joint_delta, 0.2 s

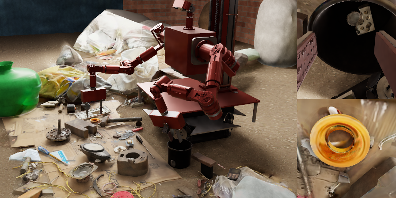R joints 147 -80 -99 -40 16 95 75, 507 -356 55, 3 5 -100, -98 -22 -4, 94. L joints -133 -46 164 -115 -76 93 -101, 235 364 156, -40 -6 -91, 52 -84 -17, 48. Camera 866 1674 898, -33 -88 -34, -94 35 0

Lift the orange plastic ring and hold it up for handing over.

L496493497510495503504501
